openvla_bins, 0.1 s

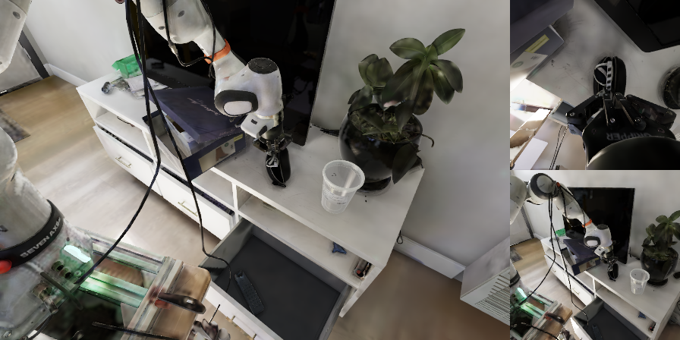R 66 -56 912, 15 56 81, 99 -11 -10, 8. Camera 1203, 0 -69 -72

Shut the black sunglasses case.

130 128 128 127 129 127 0
